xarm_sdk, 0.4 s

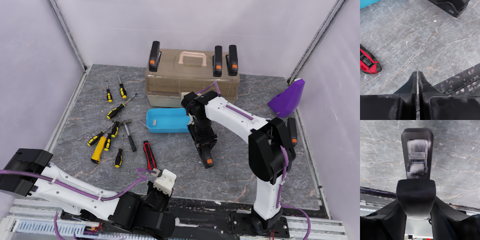R 244 -97 95, -4 -4 -100, 39 -92 2, 29. L 91 23 118, 84 -38 -38, -42 -91 -2, 0. Camera -127 -19 854, 55 3 -83, 7 -100 1
right.set_servo_cartesian([243.9, -96.9, 95.4, 178.9, 2.7, 23.1])
right.set_gripper_position(277)
left.set_servo_cartesian([91.1, 23.5, 118.2, -177.6, -67.7, -27.1])
left.set_gripper_position(0)

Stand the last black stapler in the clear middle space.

right.set_servo_cartesian([223.1, -71.6, 101.2, 179.8, 0.7, -1.2])
right.set_gripper_position(0)
left.set_servo_cartesian([91.1, 23.5, 118.4, -177.7, -67.7, -27.1])
